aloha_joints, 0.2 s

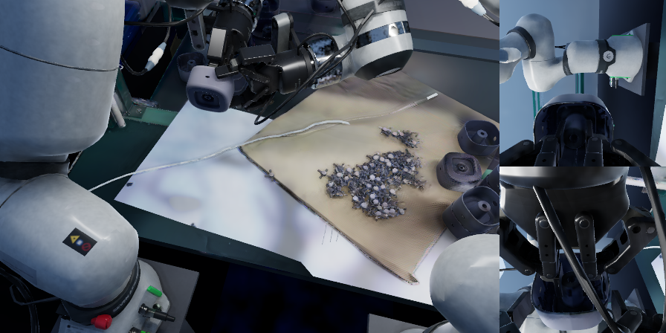R joints -27 33 56 -126 65 111 -58, 337 171 254, -50 86 -7, 15 1 -99, 90. L joints -17 38 12 -90 -13 45 -94, 343 185 253, -99 1 -14, 14 1 -99, 26. Camera -121 -2 725, 54 13 -83, 23 -97 0
[-0.298, 0.662, 0.201, -1.575, -0.227, 0.790, -1.641, 0.29, -0.475, 0.583, 0.971, -2.206, 1.142, 1.936, -1.019, 1.00]

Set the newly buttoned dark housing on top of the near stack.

[-0.298, 0.663, 0.201, -1.575, -0.227, 0.790, -1.641, 0.00, -0.502, 0.567, 0.968, -2.223, 1.132, 1.914, -1.020, 1.00]
